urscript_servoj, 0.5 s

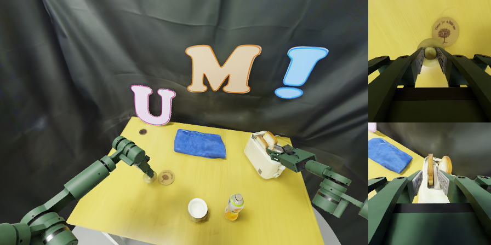R joints 118 -49 34 88 2 -36 -139, 662 -442 227, 80 10 -59, 30 -92 25, 35. L joints -116 -102 126 -60 -6 74 0, 607 186 90, 21 -15 -97, -59 -81 0, 28. Torso joints 344. Base. Camera 113 2 923, 73 0 -68, 0 -100 0
servoj([2.0643, -0.8587, 0.5937, 1.5380, 0.0339, -0.6368, -2.4212]) # right
rq_move(149) # right
servoj([-2.0326, -1.7779, 2.1921, -1.0530, -0.1082, 1.2843, -0.0082]) # left
rq_move(171) # left
set_torso([0.344])
set_base([0.000, 0.000, 0.0000])

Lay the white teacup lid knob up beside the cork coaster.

rq_move(152) # right
servoj([-2.1197, -1.7763, 2.1456, -0.7283, -0.1432, 1.0414, 0.0250]) # left
rq_move(203) # left
set_base([0.000, 0.000, 0.0006])
